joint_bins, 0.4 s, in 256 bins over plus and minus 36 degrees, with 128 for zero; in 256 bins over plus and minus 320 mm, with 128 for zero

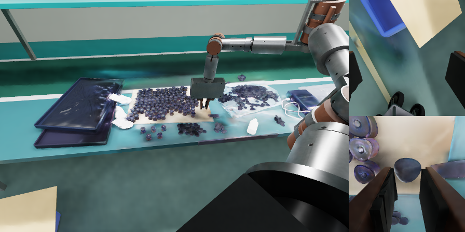R joints 8 22 -13 -90 95 83 67, 562 -530 65, 1 1 -100, -55 -84 -1, 18. L joints -113 -107 73 -119 24 121 -25, 563 459 -35, 24 2 -97, 64 -76 15, 72. Torso joints 348. Base. Head -35 43. Camera 138 -45 582, 59 -43 -68, -58 -81 0

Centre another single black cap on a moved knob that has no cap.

128 202 125 136 136 120 183 51 128 128 128 128 128 128 128 254 128 128 128 129 128 128
